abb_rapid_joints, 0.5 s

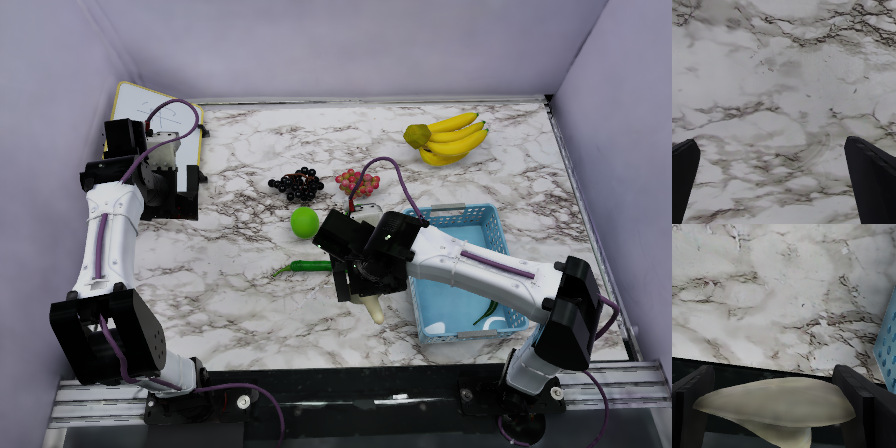R joints 61 97 85 -66 14 50, 174 -21 147, 31 6 -95, 16 -99 -1, 71. L joints 10 87 80 -56 6 10, 333 355 173, 46 -2 -89, -3 -100 1, 89. Camera -145 47 964, 49 -2 -87, -3 -100 0
T_ROB_R: MoveAbsJ [61.3,96.6,85.5,-66.2,14.3,50.4], vmax, fine, tool0;
T_ROB_R: g_MoveTo 71.4;
T_ROB_L: MoveAbsJ [10.3,87.3,79.6,-55.6,6.1,10.0], vmax, fine, tool0;
T_ROB_L: g_MoveTo 89.1;

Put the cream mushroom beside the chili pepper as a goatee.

T_ROB_R: MoveAbsJ [68.0,108.4,89.9,-67.3,19.6,75.6], vmax, fine, tool0;
T_ROB_R: g_MoveTo 31.0;
T_ROB_L: g_MoveTo 89.2;
